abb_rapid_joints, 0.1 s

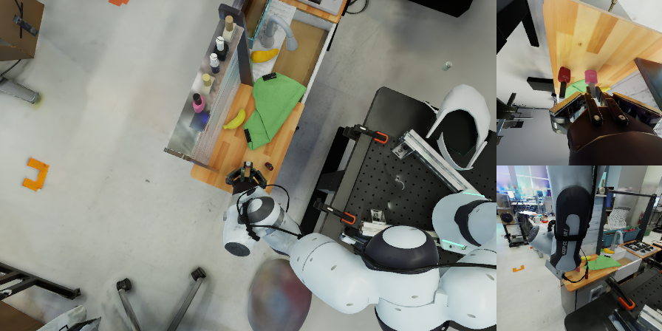R joints 46 70 -26 -91 -29 142 132, 608 110 75, 21 -65 -73, 95 31 0, 15. Camera 584 162 1259, 2 -5 -100, -91 -42 0
MoveAbsJ [45.5,70.0,-25.6,-91.3,-29.3,142.5,132.0], vmax, fine, tool0;
g_MoveTo 15.1;

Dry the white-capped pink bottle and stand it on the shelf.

MoveAbsJ [44.9,72.0,-25.4,-89.5,-29.1,142.7,132.2], vmax, fine, tool0;
g_MoveTo 0.0;
